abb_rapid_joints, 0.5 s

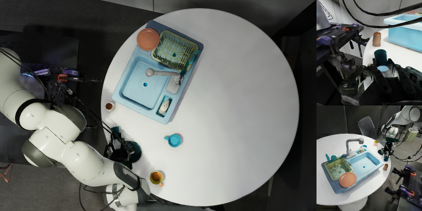R joints -29 60 -16 -86 42 74 11, 407 -171 25, -25 91 -33, 96 26 0, 33. Camera 591 -130 1516, 0 7 -100, 100 7 0
MoveAbsJ [-28.7,60.5,-16.0,-86.5,41.9,74.1,11.3], vmax, fine, tool0;
g_MoveTo 33.0;

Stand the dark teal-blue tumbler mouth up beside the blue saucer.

MoveAbsJ [-28.7,60.5,-16.0,-86.4,41.9,74.1,11.5], vmax, fine, tool0;
g_MoveTo 57.9;
